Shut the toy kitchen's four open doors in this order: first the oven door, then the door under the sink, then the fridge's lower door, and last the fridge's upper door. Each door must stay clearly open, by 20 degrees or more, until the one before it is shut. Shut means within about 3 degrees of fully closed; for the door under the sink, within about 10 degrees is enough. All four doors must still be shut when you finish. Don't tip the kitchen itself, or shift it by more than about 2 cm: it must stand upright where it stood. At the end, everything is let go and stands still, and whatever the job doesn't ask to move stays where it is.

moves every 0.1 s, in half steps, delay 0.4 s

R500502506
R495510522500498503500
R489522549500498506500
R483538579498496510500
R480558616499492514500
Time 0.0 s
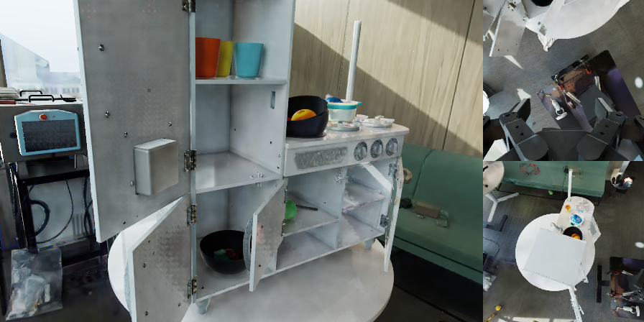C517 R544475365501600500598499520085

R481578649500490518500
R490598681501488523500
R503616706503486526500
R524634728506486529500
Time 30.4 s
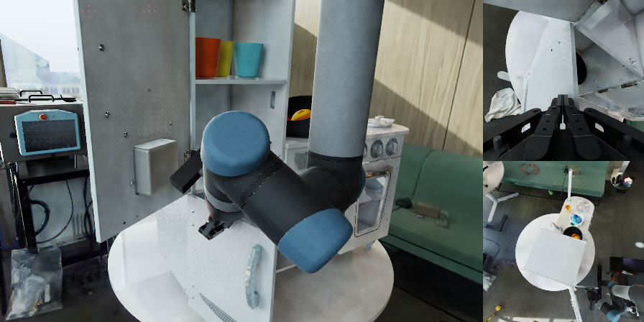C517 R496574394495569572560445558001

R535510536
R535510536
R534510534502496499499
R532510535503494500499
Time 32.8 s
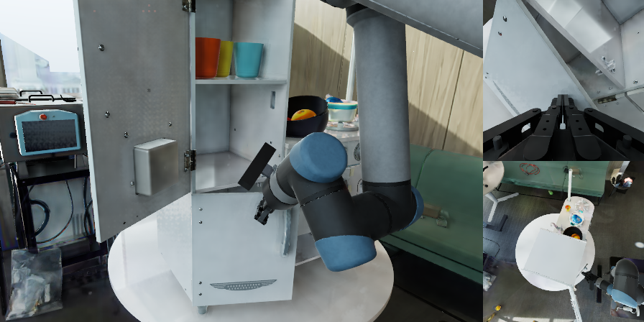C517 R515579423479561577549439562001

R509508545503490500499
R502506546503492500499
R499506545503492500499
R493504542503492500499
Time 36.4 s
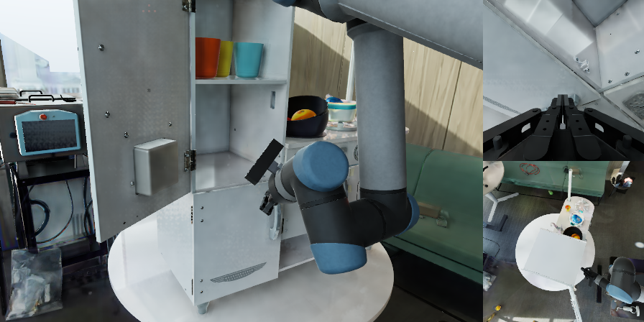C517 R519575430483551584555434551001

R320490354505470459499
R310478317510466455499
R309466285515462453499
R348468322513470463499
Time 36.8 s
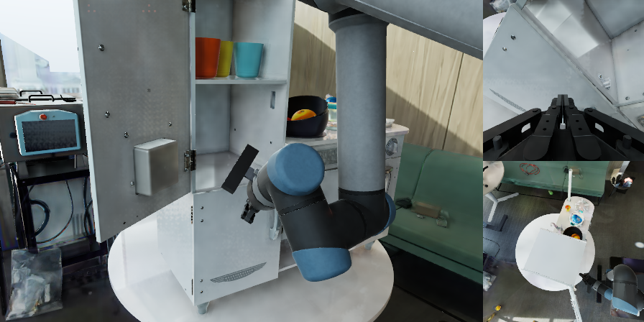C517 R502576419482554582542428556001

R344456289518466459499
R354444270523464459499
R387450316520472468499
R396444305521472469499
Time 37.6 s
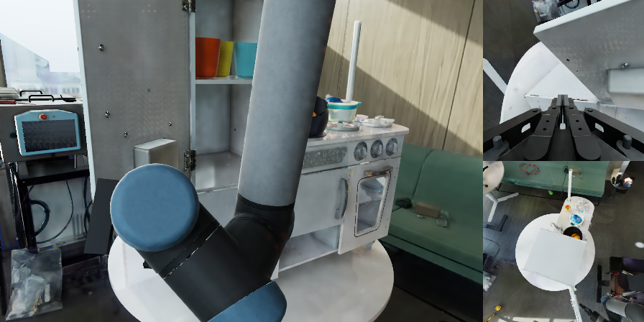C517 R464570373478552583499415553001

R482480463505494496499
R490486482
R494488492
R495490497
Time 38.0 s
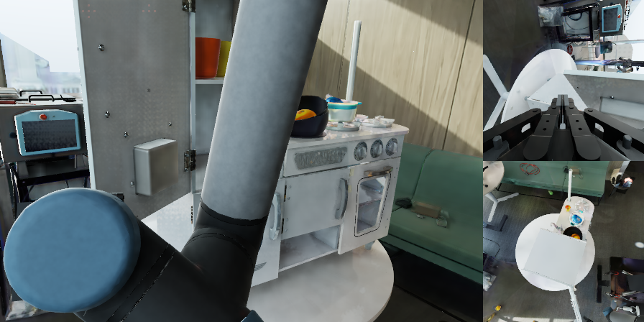C517 R457566356475548584487412546001

R496492498
R497494500
R497496500
hold
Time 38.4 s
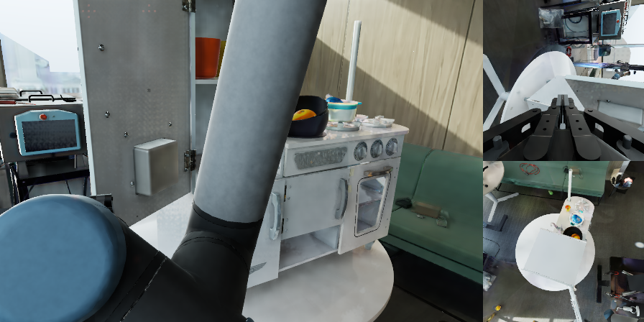C517 R456565354474547584486412545001

hold
hold
hold
hold
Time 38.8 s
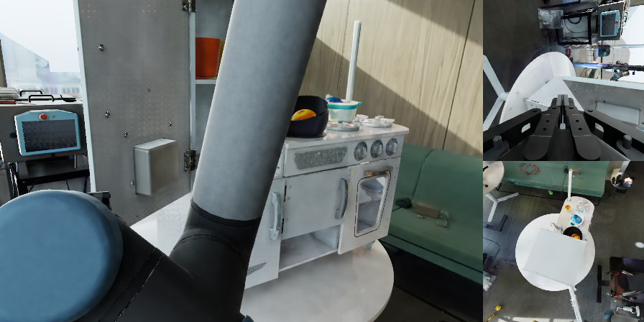C517 R455564354474547584486412545001

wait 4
R491502505498514501499
R481500508497526500499
R471498512496534498499
R463492515496540498499
R460490515496540498499
R459490519497534500499
R457490520498528501499
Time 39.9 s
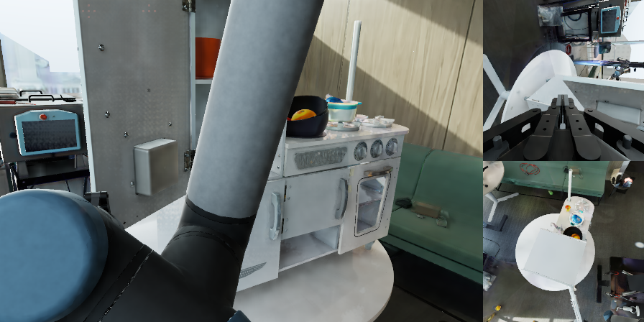C517 R454564354480548585489412547001

R458490522498522501499
R458492525498518501499
R458492528500514500499
R459494529500514500499
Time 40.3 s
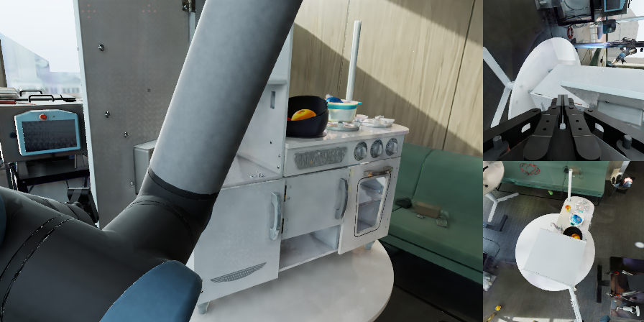C517 R449564356494550587496413549001

R465496532500510500499
R468500537500510500499
R472502539500508500499
R484502543500506500499
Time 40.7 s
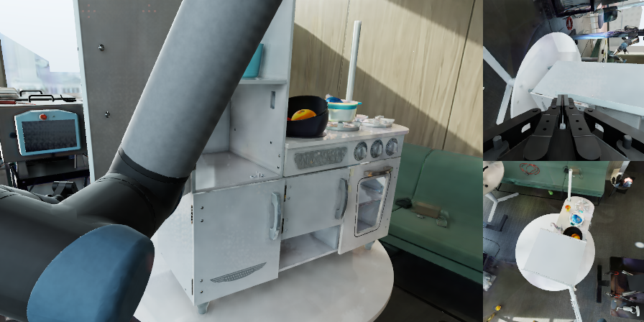C517 R444563359499550587500413550001

R495502546
R501502548500504500499
R507502549
R507504539
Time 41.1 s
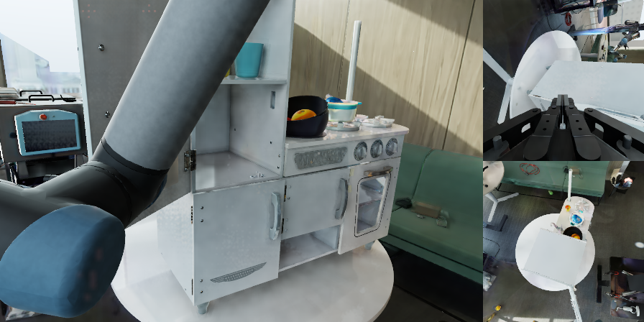C517 R440562363503550587502413550001

R508504528499502498499
R509504514
R518504500499502498499
R529504491
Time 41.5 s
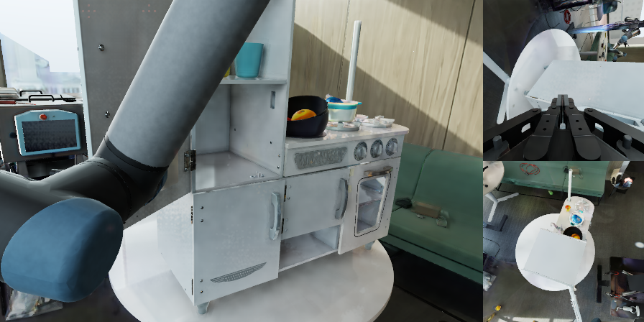C517 R440562369504550587503413550001

R537504485500504500499
R541502481
R543500480
R544498478502504499499
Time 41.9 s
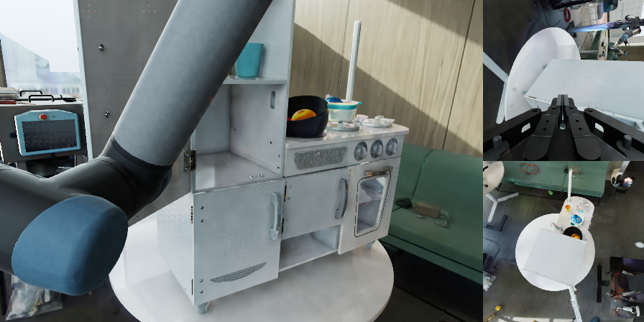C517 R442562370505550586503414550001

R546498477
R544498478
R546498480500504500499
R547498481
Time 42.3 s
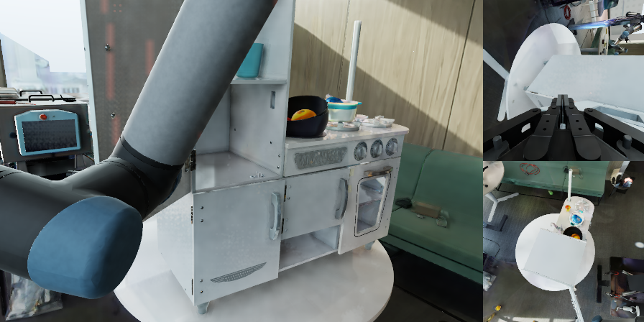C517 R446563368506550586504414550001

R548496483
R550496484500504500499
R550496484
R548498486
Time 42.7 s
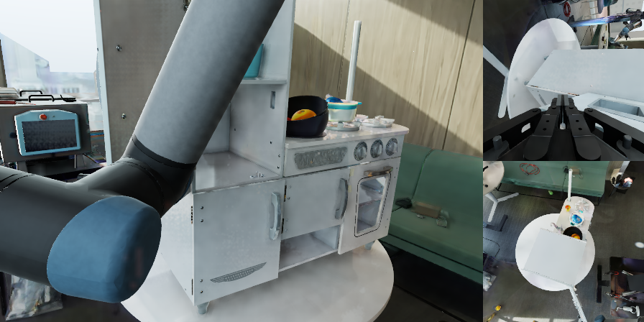C517 R452563366507550586504413550001

R548498486500504500499
R548498486
R548498489500504500499
R550496492
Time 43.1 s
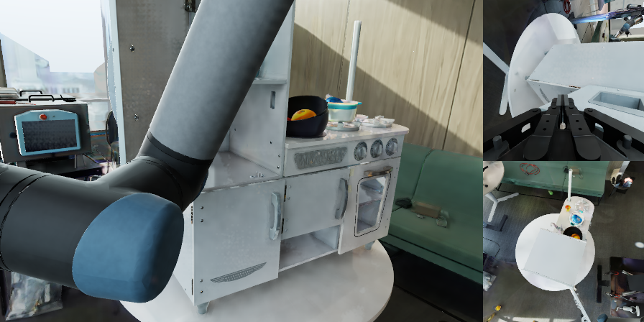C517 R458563364509550586505413550001

R550496494500504500499
R551496496
R550496497
R551498499500504500499
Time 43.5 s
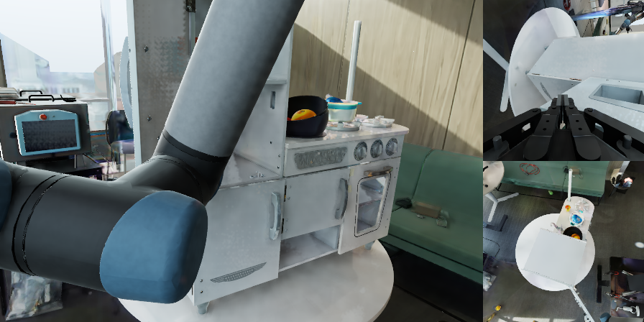C517 R463563363510550586505414550001

R551498499
R551498499501504502499
R551496502
R551496504501504502499
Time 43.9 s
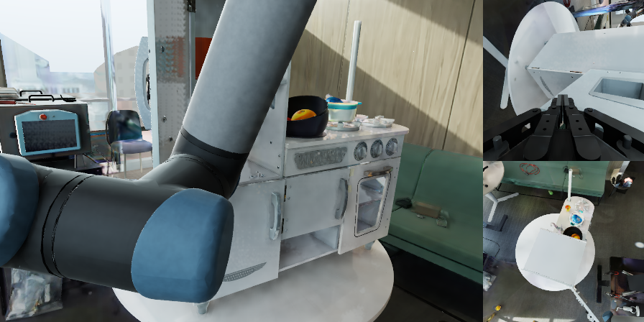C517 R469563362511550586506414550001

R549496509
R550496510
R550498513500504500499
R552498512
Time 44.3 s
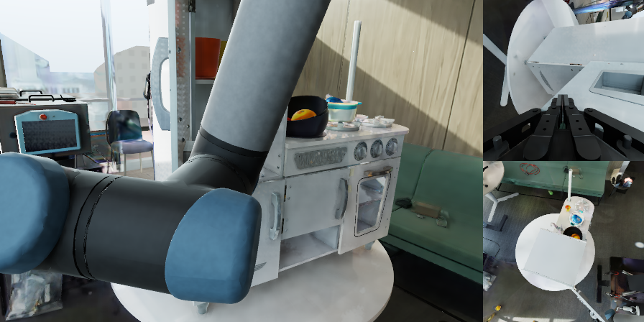C517 R475563362512550586507413550001

R549498511
R547498515
R547498518500504500499
R545498522
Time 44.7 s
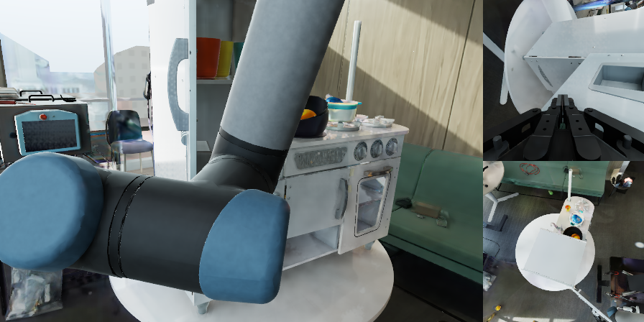C517 R481563363513550586508413549001

R545498525
R545498525
R543498526
R540498529500502500499
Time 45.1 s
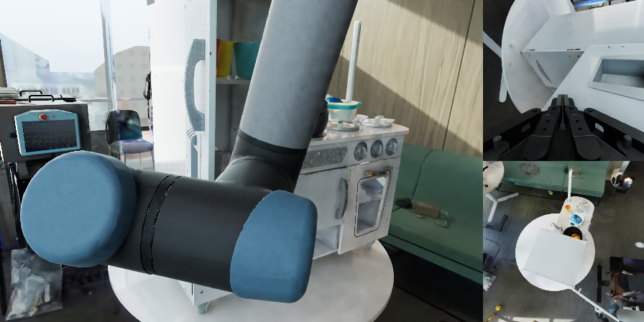C517 R486563365514550585508413549001

R537500532
R537500534
R535502536499504498499
R536504537
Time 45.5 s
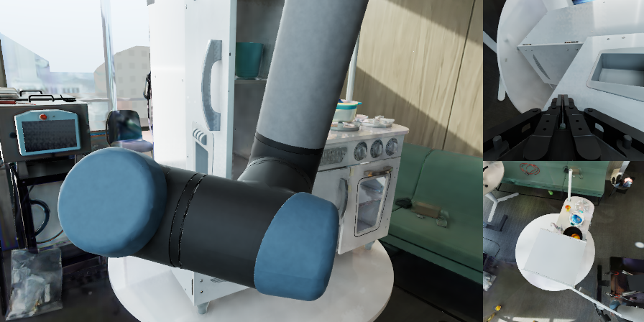C517 R491563368515550585509413549001

R535504539
R535504539
R534504537
R532504538
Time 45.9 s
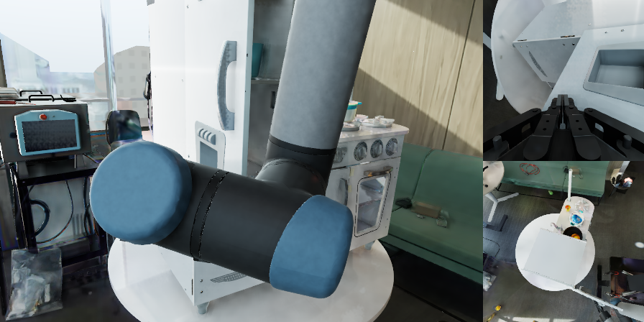C517 R495562372516550585510413549001

R531504540
R532504541500502500499
R530504542
R530504542
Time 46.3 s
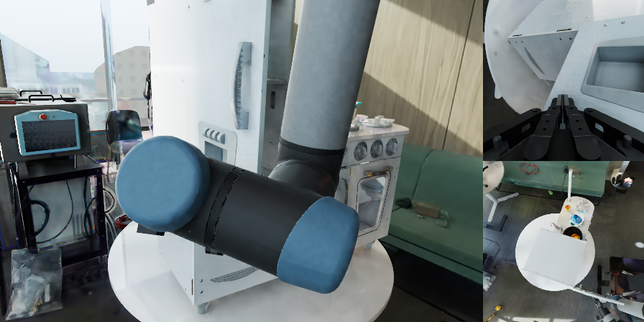C517 R499562377517550585510413549001

R530504542
R529504541
R529504541
R528504542
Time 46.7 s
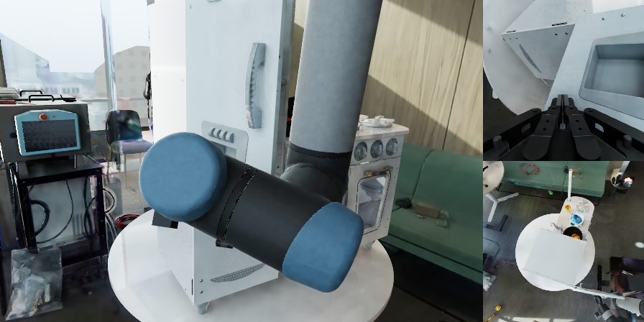C517 R502562382517550585511413549001

R528504542499498498499
R528504542499496498499
R529504541499494498499
R529504541499494498499
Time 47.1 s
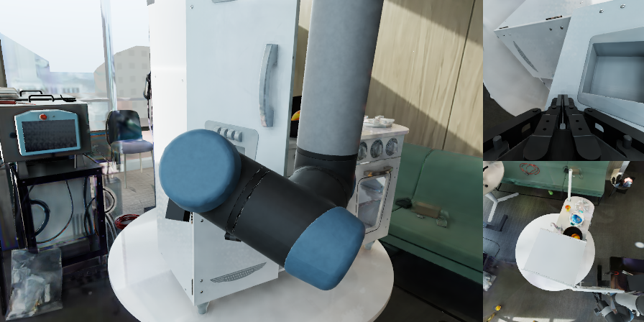C517 R505562387517550585511413549001

R529504541499492498499
R529504541500492497499
R529502541500492497499
R528502542502490499499
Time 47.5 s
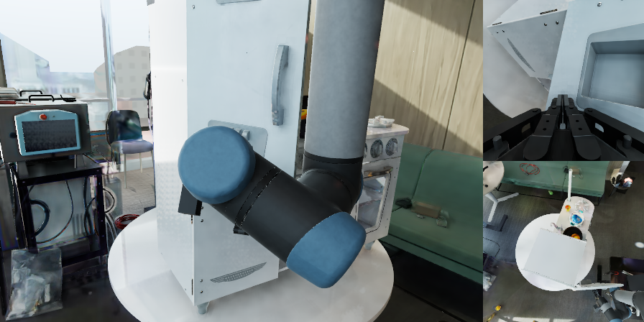C517 R508563392516550585510413549001

R525502542500486500499
R523502543500484500499
R522502544500482500499
R522502544499480498499
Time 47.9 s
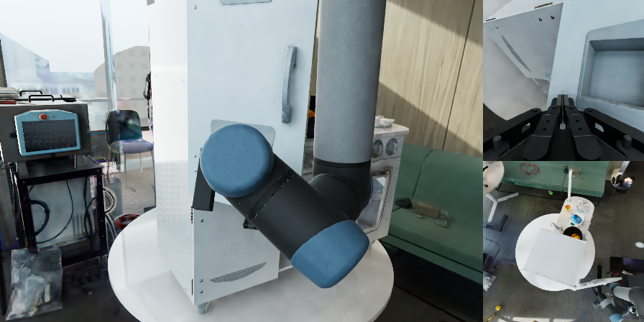C517 R511563397514550586508413549001

R522502544499480498499
R520502543499480498499
R519502544499480498499
R518502543500482500499
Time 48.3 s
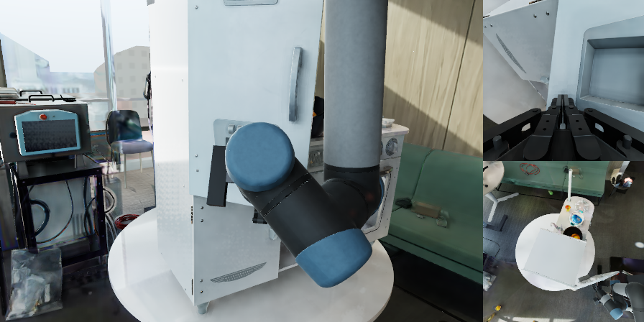C517 R514563402508550586505413550001

R516502544500482500499
R517502546500482500499
R517502546502480499499
R517502546500480497499
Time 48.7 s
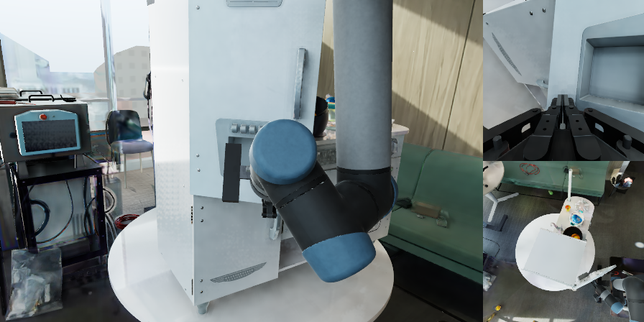C517 R516563408501550587501413550001

R516502544500480497499
R516502544499480498499
R516502544499482498499
R518502543500482500499
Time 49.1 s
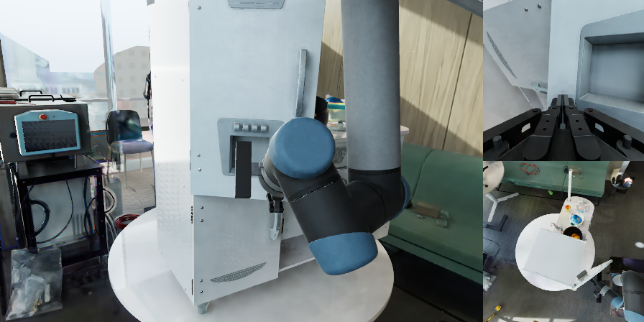C517 R518563413494550586497413550001

R519502544500482500499
R519502544500482500499
R519502544500482500499
R518500543500482500499
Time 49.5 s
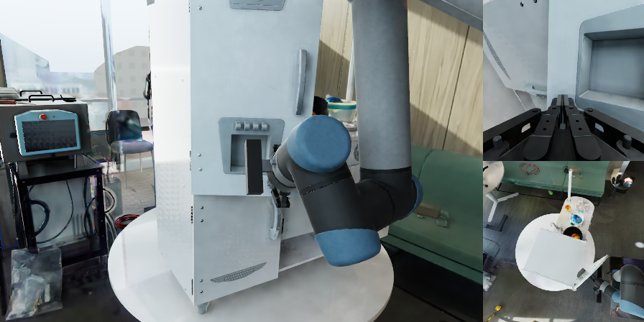C517 R519562419488550586493413550001

R516500544499482498499
R513500544499484498499
R512502545499484498499
R510500546500484500499
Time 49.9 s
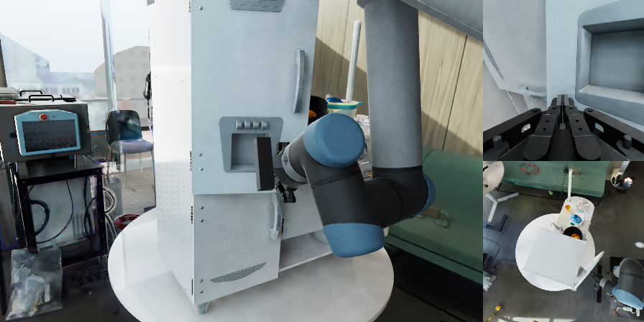C517 R521562425481550585490413549001

R509498548502484499499
R503498547502486499499
R499498548502488499499
R494498549500490500499
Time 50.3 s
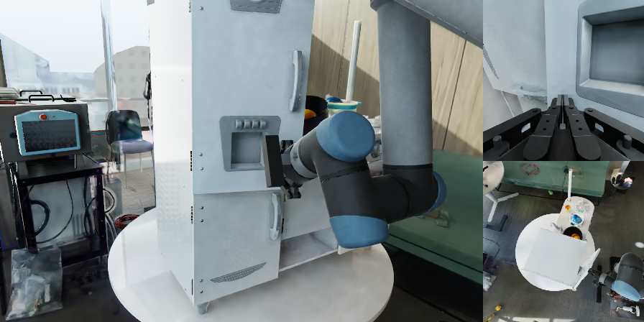C517 R523563430476550583486414548001

R493498542500492500499
R492496538500494500499
R490496535
R490496529500496500499
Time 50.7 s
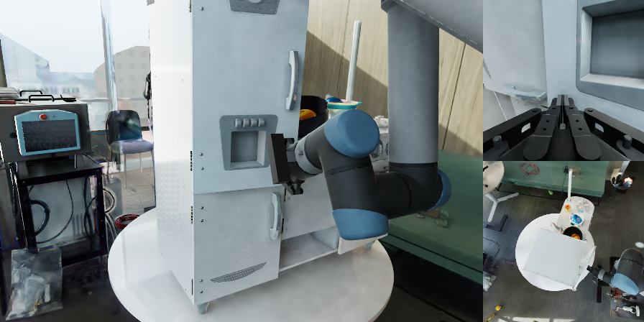C517 R523563435471550582483414547001

R491498526
R493498519
R496498514
R503492503
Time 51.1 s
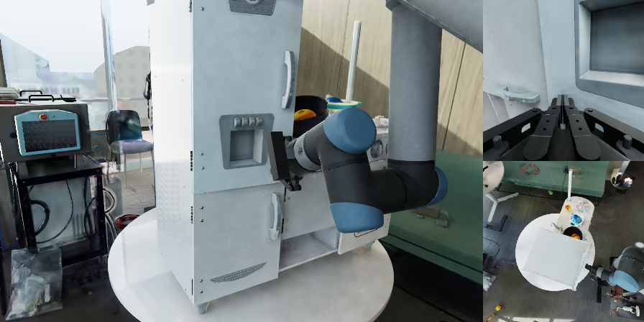C517 R522563440469550581482414547001

R506486492
R511480483500498500540
R518474475500498500540
R520472470500498500540
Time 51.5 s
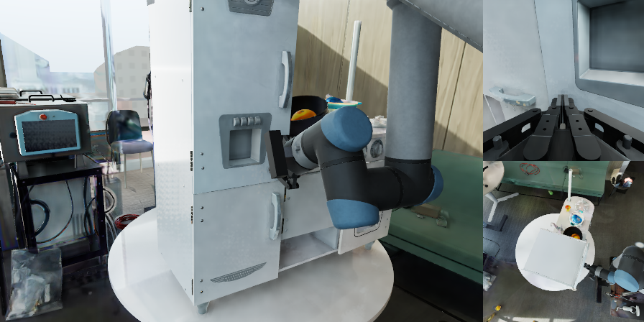C517 R521563442469550580482414547001

R521470466499498498540
R521470466499498498540
R523468465499500498540
R523468465499500498540
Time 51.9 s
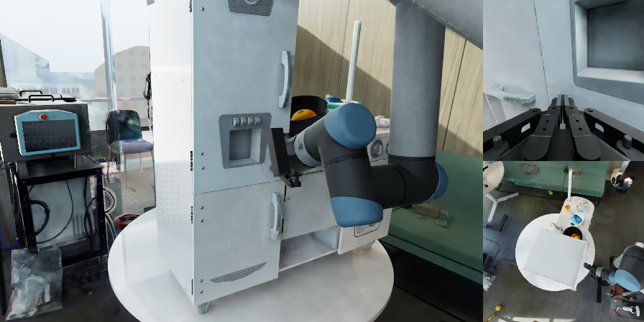C517 R523561440468551580482414547017

R521470466499500498540
R515478474500500500528
R510484484500500500513
R505490491
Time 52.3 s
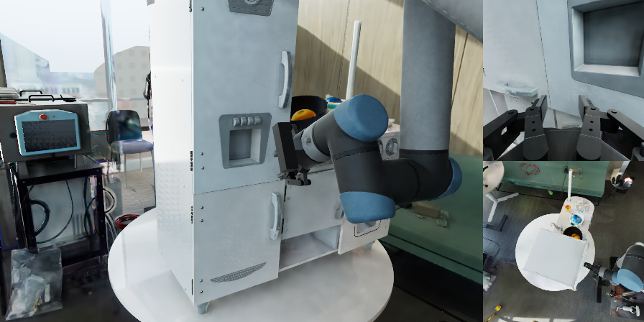C517 R525557436468551580481414548057

R503494495
R502496499
hold
hold
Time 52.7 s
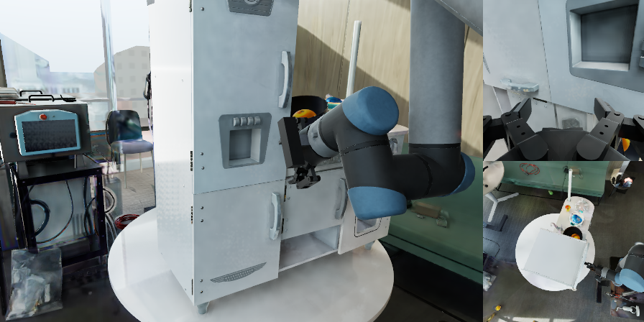C517 R527555433468552580481414548084

hold
hold
hold
hold
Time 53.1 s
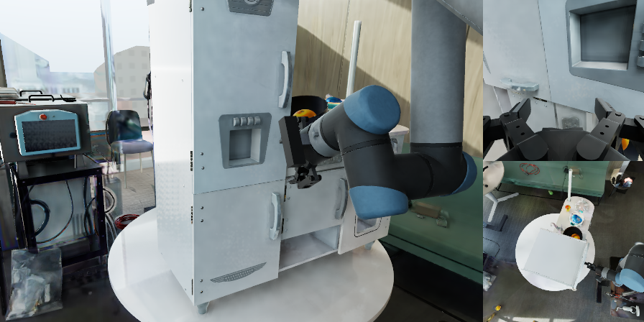C517 R527555433468552580481414548084

hold
hold
hold
hold
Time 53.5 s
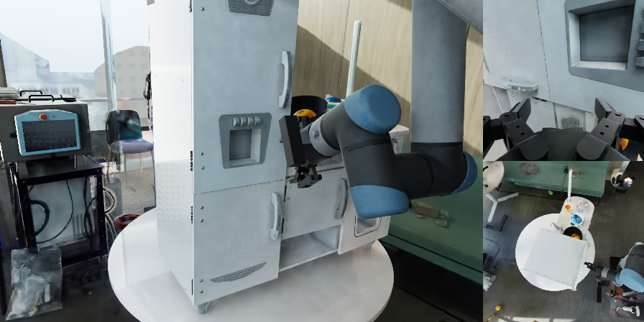C517 R527554433468552580481414548084

hold
hold
hold
hold
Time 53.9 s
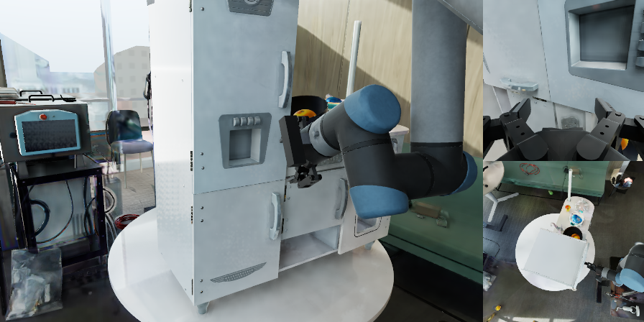C517 R527554433468552580481414548084

hold
hold
hold
